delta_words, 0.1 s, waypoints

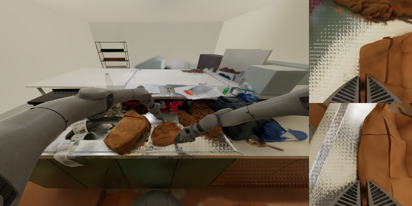R 172 635 418, -47 86 19, -25 -34 91, 8. L 84 588 588, 44 88 17, 45 -5 -89, 8. Base. Camera 661, 0 54 84, 100 0 0

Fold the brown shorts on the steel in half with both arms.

R left 1 near 1 tipaway 0 close 8 L right 2 down 1 away 2 tipaway 0 close 8 B500500500
